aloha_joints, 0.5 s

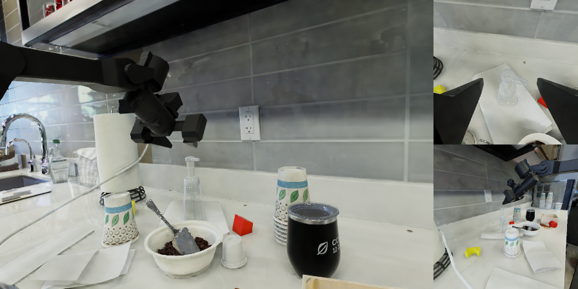R joints 21 109 111 -39 0 0, 503 198 227, 74 30 -60, 37 -93 0, 72. Camera 123 -326 284, 69 72 -10, 72 -70 -6
[0.373, 1.903, 1.942, -0.681, -0.007, -0.007, 0.84]

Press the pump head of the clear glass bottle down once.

[0.372, 1.997, 2.029, -0.672, -0.009, -0.005, 0.00]
